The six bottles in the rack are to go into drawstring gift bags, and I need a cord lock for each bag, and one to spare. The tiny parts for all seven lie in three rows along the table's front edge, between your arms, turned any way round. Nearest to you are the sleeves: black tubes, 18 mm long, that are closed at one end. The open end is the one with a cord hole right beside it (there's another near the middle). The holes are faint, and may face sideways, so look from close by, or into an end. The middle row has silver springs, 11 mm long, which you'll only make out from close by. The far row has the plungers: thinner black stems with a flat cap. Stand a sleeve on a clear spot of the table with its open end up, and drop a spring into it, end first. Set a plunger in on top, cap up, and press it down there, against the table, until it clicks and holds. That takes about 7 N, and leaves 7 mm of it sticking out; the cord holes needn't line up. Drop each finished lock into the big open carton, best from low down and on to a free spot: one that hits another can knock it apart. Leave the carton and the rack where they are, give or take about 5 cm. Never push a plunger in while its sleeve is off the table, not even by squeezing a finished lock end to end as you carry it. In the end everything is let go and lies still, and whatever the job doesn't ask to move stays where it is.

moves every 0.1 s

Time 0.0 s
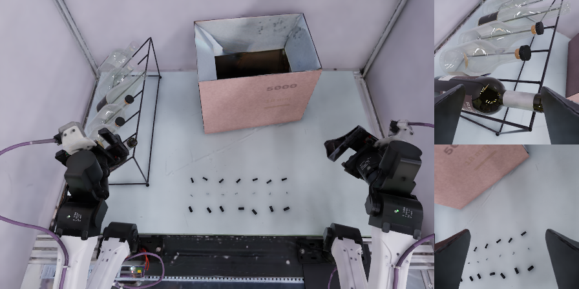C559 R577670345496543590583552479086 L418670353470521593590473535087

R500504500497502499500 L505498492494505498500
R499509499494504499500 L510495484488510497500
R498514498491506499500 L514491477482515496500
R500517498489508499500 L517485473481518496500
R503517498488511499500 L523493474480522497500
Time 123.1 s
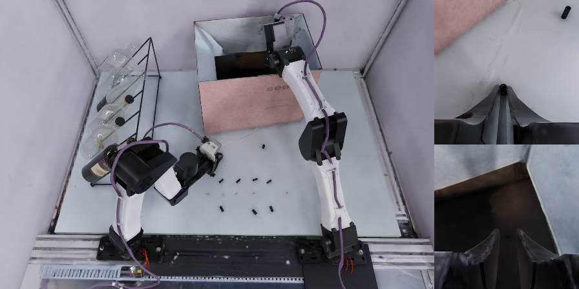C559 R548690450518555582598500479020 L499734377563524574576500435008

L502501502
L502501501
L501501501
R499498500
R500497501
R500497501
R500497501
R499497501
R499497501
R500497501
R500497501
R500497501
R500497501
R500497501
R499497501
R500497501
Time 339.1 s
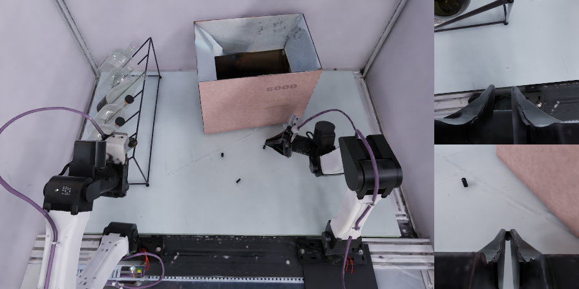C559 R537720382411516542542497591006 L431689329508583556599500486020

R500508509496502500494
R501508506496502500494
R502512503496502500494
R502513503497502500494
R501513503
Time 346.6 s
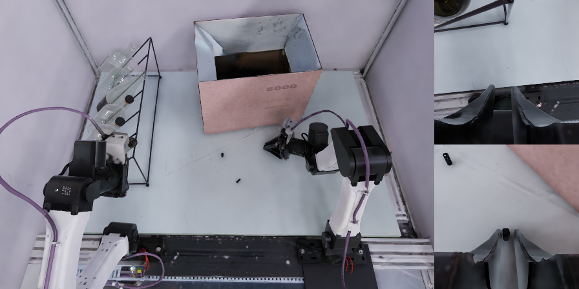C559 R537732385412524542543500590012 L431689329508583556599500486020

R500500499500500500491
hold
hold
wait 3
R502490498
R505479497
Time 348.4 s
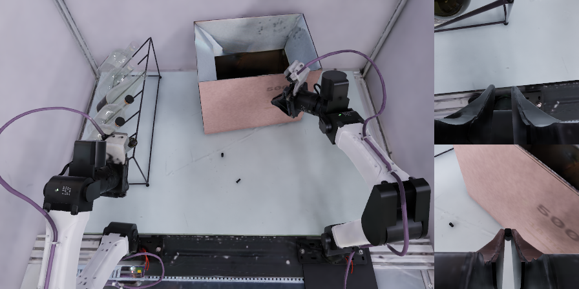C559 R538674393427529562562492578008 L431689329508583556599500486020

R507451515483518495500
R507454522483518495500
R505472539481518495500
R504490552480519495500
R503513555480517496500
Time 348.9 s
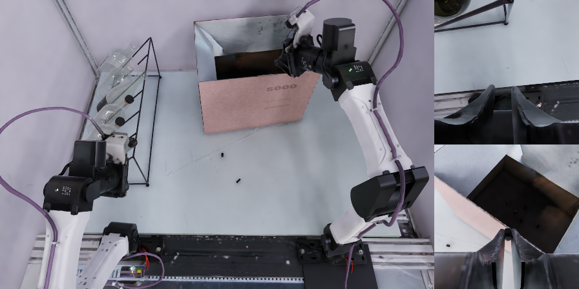C559 R537647406440536572575493566008 L431689329508583556599500486020

R503527552482515496500
R503531546484513497500
R503523532489510498500
R501524532492509499500
R501528532492509499500
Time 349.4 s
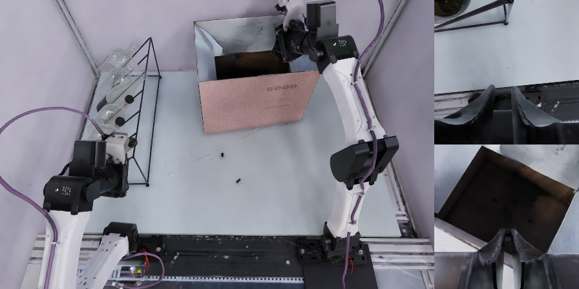C559 R538653420450547573582497558008 L431689329508583556599500486020

R499530541494509500500
R499529535494508500500
R499536534494508500500
R499535534495508500500
R497532540498509501500
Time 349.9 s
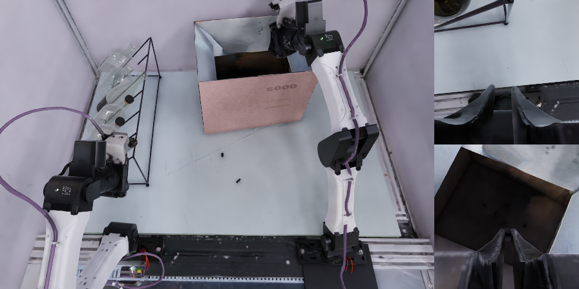C559 R538661432457551574586498551008 L431689329508583556599500486020

R498527534499507501500
R498534532498508501500
R498536532498508501500
R497535538501509502500
R497527534502507503500
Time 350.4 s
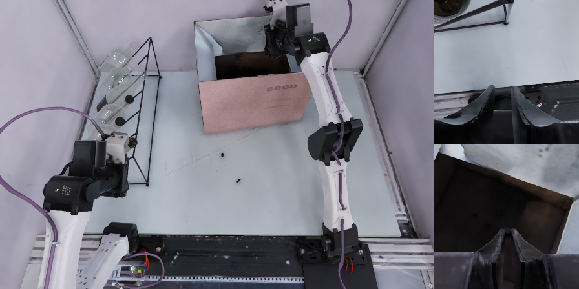C559 R537671442462552576589498546008 L431689329508583556599500486020

R498535529500507502500
R499534525500506502500
R498532524500506502500
R498535522499506502500
R497533520499505502500
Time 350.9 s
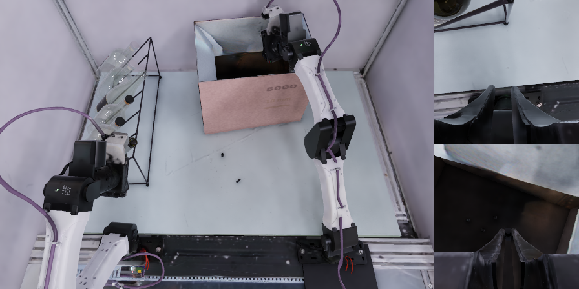C559 R536682448466554577591499541008 L431689329508583556599500486020

R497532517499505501500
R498530515498504501500
R498530514498504501500
R499528513498503501500
R499522512499503502500
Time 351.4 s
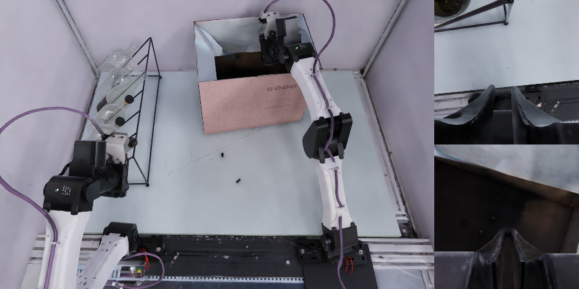C559 R536687450468555577592499540008 L431689329508583556599500486020

R499521511499503502500
R499523510498503502500
R499527510497503501500
R500526509498503501500
R500525509498503501500
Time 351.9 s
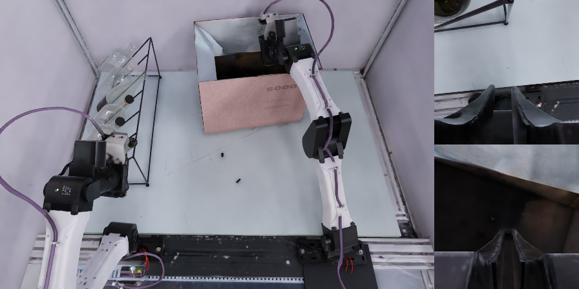C559 R536690451468556576592499539008 L431689329508583556599500486020

R499521508498503501500
R499511508500503502500
R499508508501503502500
R499508508501502502500
R499509507
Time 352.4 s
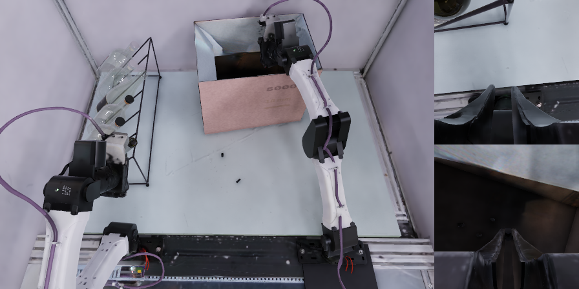C559 R536691452469556577593500538008 L431689329508583556599500486020

R499511505
R500512503
R501509501
R501503500
R501497499
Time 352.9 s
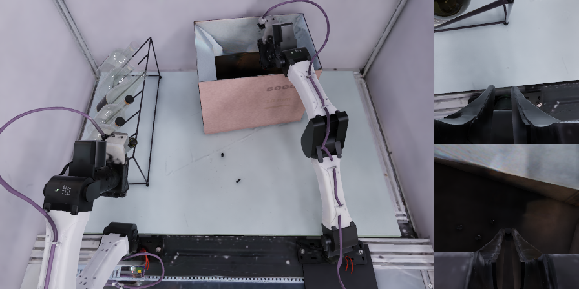C559 R536695453469556577593501537008 L431689329508583556599500486020

R501496499
R501496499
R501496499
R501496499
R501496499
R501497499
R501496499
R501497499
R501497499
R500497499
R501497499
R500496499
R500496499
R500495499
R500495500501500500512
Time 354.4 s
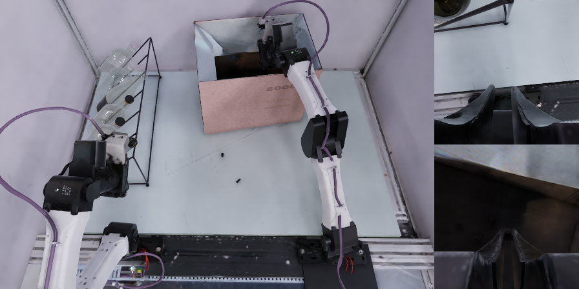C559 R536696453469557576593501537009 L431689329508583556599500486020

R500496499500500500512
R500495500501500500510
R500495500
R500495500
R500495500
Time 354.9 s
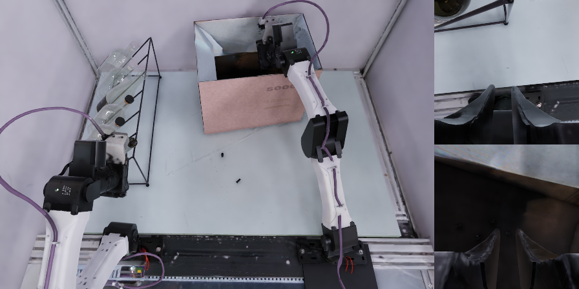C559 R536696453469557576593501537019 L431689329508583556599500486020

R500495500
R500495500
R500496500
R500496500
R500497500
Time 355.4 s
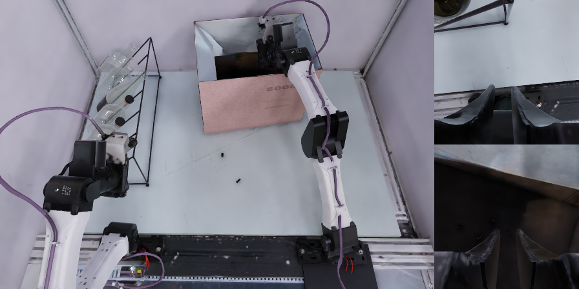C559 R536694453469556577593501537019 L431689329508583556599500486020

hold
R500502501
R500504501
R500504501
R500504501
R500504501
R500504501
R500503501
R500503501
R500503501
R500503501
R500503501
R500503500
R500503501
R500503500
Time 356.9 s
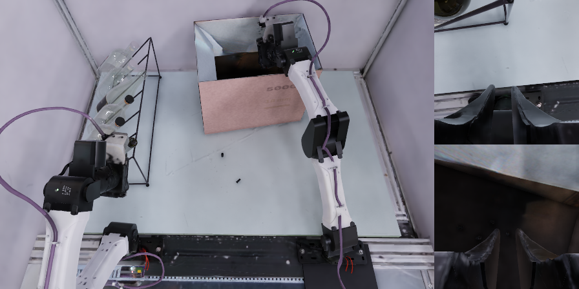C559 R536694453469556577593500537019 L431689329508583556599500486020

R500503500
R500503500
R500503500
R500503500
R500503500
R500503500
R500503500
R500493495499499500500
R499482491500497500500
R498463481501494500500
R497442472502491501500
R495427460503488502500
R495433465504489503500
